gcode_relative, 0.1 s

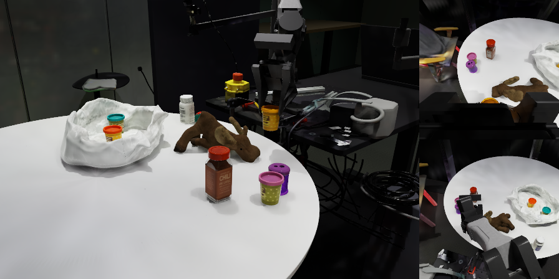R 256 211 122, 69 33 -64, 41 -91 -2, 47. Camera 918 874 414, -54 -76 -37, -82 58 0

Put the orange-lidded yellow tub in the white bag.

G91 G1 X15.9 Y-12.5 Z16.1 A-0.3 B0.3 C-1.6 S3.6
